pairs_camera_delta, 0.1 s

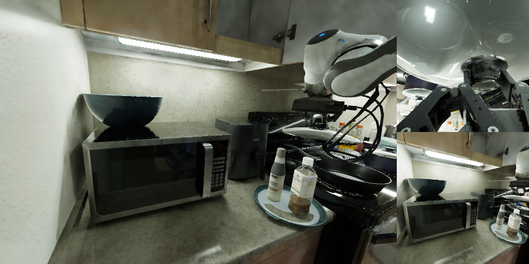R 487 -30 645, 42 69 59, -70 -17 70, 41. Camera 413, 5 -98 -21

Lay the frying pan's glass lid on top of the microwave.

position x=-46 y=-25 z=-6 rotation rx=+1.5 ry=-3.8 rz=-0.8 grip=-40
